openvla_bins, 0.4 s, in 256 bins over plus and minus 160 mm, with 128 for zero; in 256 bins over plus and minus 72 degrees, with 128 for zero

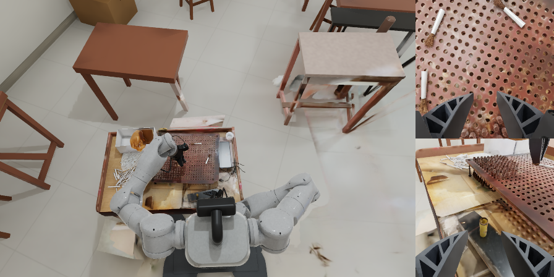R -24 326 1316, -76 -16 63, 49 -78 39, 43. L -140 119 1382, 30 35 89, 40 80 -45, 39. Camera 1379, -2 -46 -89

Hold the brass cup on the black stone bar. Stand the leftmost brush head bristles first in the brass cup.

128 128 128 128 128 128 119 116 77 161 114 103 144 121
